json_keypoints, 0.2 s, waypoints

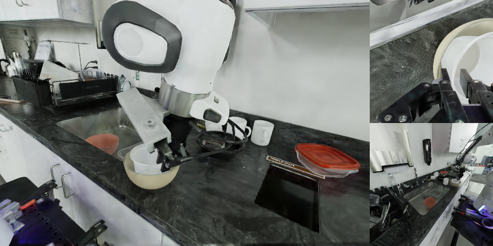R 312 -232 238, 11 29 -95, 35 89 31, 19. Camera 16 -461 490, 80 48 -36, 54 -84 8
{"arm": {"points": [298.8, -266.0, 352.2, 304.8, -248.7, 232.1, 318.3, -214.4, 243.9]}}

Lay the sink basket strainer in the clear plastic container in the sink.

{"arm": {"points": [297.3, -269.9, 372.8, 303.7, -252.7, 252.7, 316.7, -219.0, 264.2]}}
